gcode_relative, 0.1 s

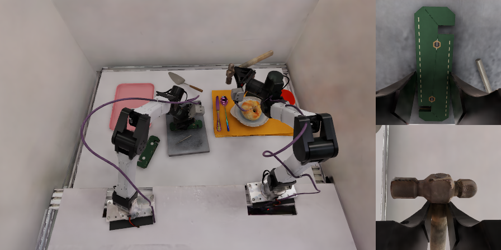R 473 -206 275, 69 73 -6, 9 0 100, 20. L 367 31 40, 0 -53 -85, -100 -2 2, 48. Camera -148 63 954, 49 -4 -87, -11 -99 -2

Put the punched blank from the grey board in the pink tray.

T1 G91 G1 X0.0 Y0.0 Z0.0 A0.0 B0.0 C0.0 S0.0
T2 G91 G1 X1.8 Y2.4 Z6.1 A-0.3 B-0.3 C0.8 S29.7
